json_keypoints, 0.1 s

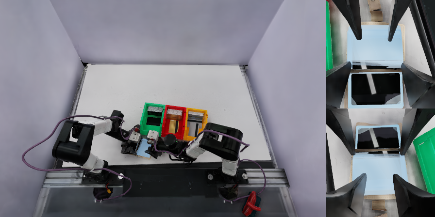R 148 92 31, 25 89 -37, 96 -28 -1, 44. L 159 144 27, -21 -80 -57, -97 25 1, 85. Camera -169 17 957, 52 -1 -86, 0 -100 1
{"right": {"points": [117.8, -15.4, 75.5, 117.7, 100.4, 30.8, 178.8, 82.8, 30.4]}, "left": {"points": [184.4, 239.8, 95.4, 108.5, 157.1, 28.2, 209.9, 131.4, 26.7]}}

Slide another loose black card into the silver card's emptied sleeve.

{"right": {"points": [117.3, -15.4, 74.2, 115.7, 99.4, 26.9, 177.4, 82.4, 26.8]}, "left": {"points": [186.9, 238.1, 95.0, 113.4, 154.3, 28.0, 210.9, 130.2, 26.4]}}
